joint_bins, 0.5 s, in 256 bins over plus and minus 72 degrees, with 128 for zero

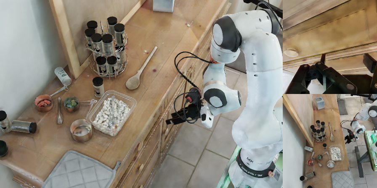R joints -42 39 1 -143 114 124 32, 414 -137 116, 76 36 -55, 9 -89 -45, 78. Camera 20 768 1462, 33 -55 -77, -85 -52 0

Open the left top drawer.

138 134 144 115 166 115 106 225
